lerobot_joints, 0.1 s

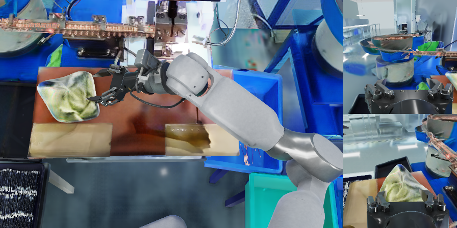R joints -17 40 -14 98 45 -38 -33, 577 -54 110, 43 73 -52, 86 -51 0, 71. L joints 76 -45 -49 -122 -49 34 8, 534 307 158, 92 -29 -26, -31 -95 -1, 88. Camera 146 -63 866, 34 -20 -92, -37 -93 7
{"right_j1.pos": -16.8, "right_j2.pos": 40.3, "right_j3.pos": -13.7, "right_j4.pos": 98.5, "right_j5.pos": 45.4, "right_j6.pos": -38.4, "right_j7.pos": -32.5, "right_grip.pos": 81, "left_j1.pos": 75.6, "left_j2.pos": -45.0, "left_j3.pos": -48.5, "left_j4.pos": -121.8, "left_j5.pos": -49.0, "left_j6.pos": 33.8, "left_j7.pos": 7.9, "left_grip.pos": 100}

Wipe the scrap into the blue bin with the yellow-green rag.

{"right_j1.pos": -14.7, "right_j2.pos": 41.9, "right_j3.pos": -15.0, "right_j4.pos": 96.4, "right_j5.pos": 44.3, "right_j6.pos": -38.8, "right_j7.pos": -33.6, "right_grip.pos": 82, "left_j1.pos": 75.6, "left_j2.pos": -45.0, "left_j3.pos": -48.5, "left_j4.pos": -121.8, "left_j5.pos": -49.0, "left_j6.pos": 33.8, "left_j7.pos": 7.9, "left_grip.pos": 100}
